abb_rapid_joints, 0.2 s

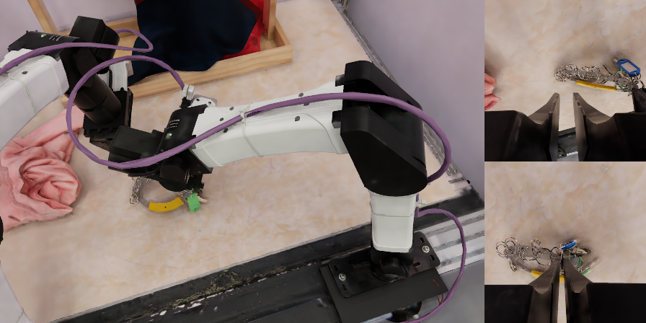R joints 61 107 80 -49 40 87, 265 5 95, 64 -14 -75, -44 -87 -21, 6. L joints -29 111 96 -63 3 -13, 331 104 122, 17 -14 -98, -30 -95 9, 16. Camera -118 3 724, 50 -15 -85, -30 -95 -1
T_ROB_R: MoveAbsJ [61.1,107.1,80.0,-48.6,40.0,86.8], vmax, fine, tool0;
T_ROB_R: g_MoveTo 5.6;
T_ROB_L: MoveAbsJ [-29.2,111.0,96.3,-62.7,2.7,-12.6], vmax, fine, tool0;
T_ROB_L: g_MoveTo 16.5;

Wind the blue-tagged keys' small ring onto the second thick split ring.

T_ROB_R: MoveAbsJ [64.9,111.4,76.2,-42.9,58.4,87.0], vmax, fine, tool0;
T_ROB_R: g_MoveTo 0.0;
T_ROB_L: MoveAbsJ [-31.8,115.4,102.5,-70.1,2.0,-16.9], vmax, fine, tool0;
